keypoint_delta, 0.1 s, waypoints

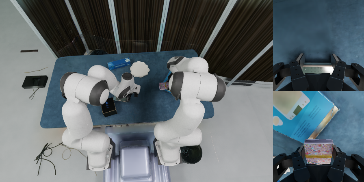R 247 1092 624, -42 91 -2, 7 0 -100, 55. L -73 1165 547, -1 100 0, -20 0 -98, 57. Camera 1181, -1 89 46, 100 1 0

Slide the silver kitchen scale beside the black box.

R500500501502500458497500538 L459499511506501494496501505
